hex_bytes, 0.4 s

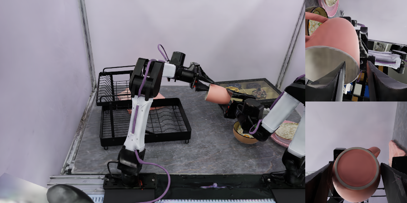R 342 611 960, 0 0 100, -16 99 0, 72. L 265 560 980, 97 22 -8, 22 -97 -2, 30. Camera 790, 0 55 83, 100 0 0

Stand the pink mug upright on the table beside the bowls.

80280C7FF7F47F37FC8607FF7F97F680A809801FFF
